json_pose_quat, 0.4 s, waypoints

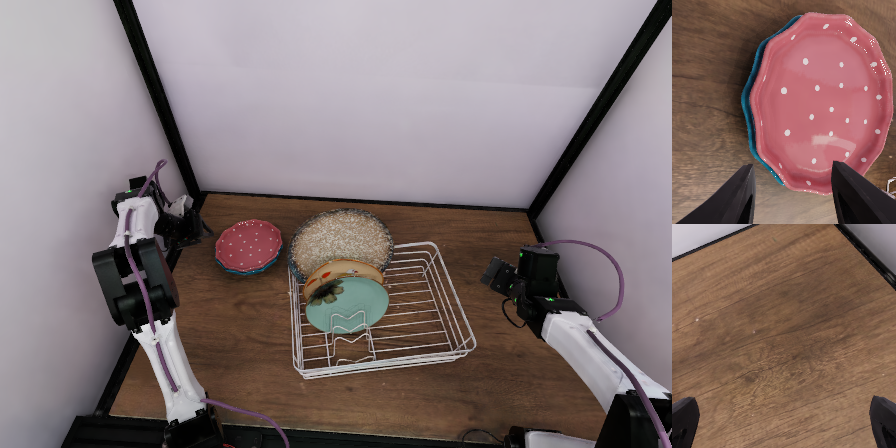R 370 -349 153, 74 -23 -63, -40 -90 -14, 88. L 466 437 119, 42 -39 -82, 18 -84 50, 39. Camera -130 61 859, 67 2 -74, 6 -100 2
{"right": {"position": [0.370, -0.349, 0.153], "rotation": [0.026, 0.876, -0.217, 0.429], "gripper": 0.088}, "left": {"position": [0.466, 0.437, 0.119], "rotation": [0.238, 0.942, 0.144, 0.187], "gripper": 0.039}}

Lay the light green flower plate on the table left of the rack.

{"right": {"rotation": [0.026, 0.876, -0.217, 0.430]}, "left": {"position": [0.433, 0.363, 0.142], "rotation": [0.231, 0.950, 0.016, 0.211], "gripper": 0.040}}
